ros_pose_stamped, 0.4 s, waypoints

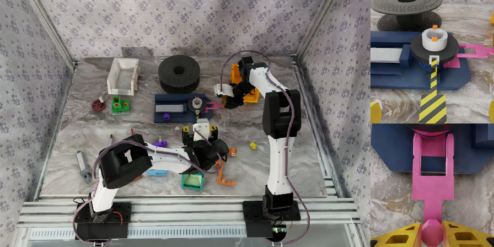R 446 -171 49, 1 49 -87, 100 5 4, 13. L 299 -51 95, 94 3 -33, 4 -100 2, 80. Camera -161 -6 947, 49 1 -87, -1 -100 -1
right_pose: {position: {x: 0.4457, y: -0.1708, z: 0.0487}, orientation: {x: -0.664, y: -0.704, z: -0.188, w: 0.168}}
right_gripper: {position: 0.0133}
left_pose: {position: {x: 0.2988, y: -0.0512, z: 0.0954}, orientation: {x: -0.815, y: -0.020, z: -0.580, w: 0.003}}
left_gripper: {position: 0.0800}

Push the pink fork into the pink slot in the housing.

right_pose: {position: {x: 0.4421, y: -0.1637, z: 0.0380}, orientation: {x: -0.672, y: -0.697, z: -0.170, w: 0.183}}
right_gripper: {position: 0.0002}
left_pose: {position: {x: 0.2988, y: -0.0512, z: 0.0954}, orientation: {x: -0.814, y: -0.020, z: -0.580, w: 0.004}}
left_gripper: {position: 0.0796}
